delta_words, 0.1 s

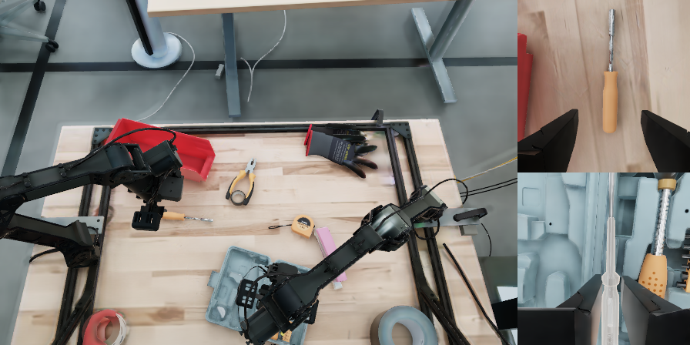R 41 996 145, -17 97 20, 96 21 -21, 11. L -229 916 375, 19 98 6, -10 8 -99, 47. Camera 1052, 1 89 45, 100 -1 0

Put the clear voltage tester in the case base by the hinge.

R right 4 near 9 cw 4 tipleft 2 close 11 L right 0 tipaway 0 open 1
